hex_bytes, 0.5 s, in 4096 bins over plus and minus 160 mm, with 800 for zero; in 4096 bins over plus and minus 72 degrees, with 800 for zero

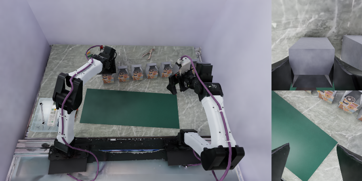R 247 714 450, -45 62 64, 82 0 58, 87. L -133 870 615, -9 82 56, 99 0 15, 63. Camera 952, 5 87 49, 100 -6 0

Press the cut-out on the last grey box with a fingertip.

8008008008008008000028027FE804800800800681
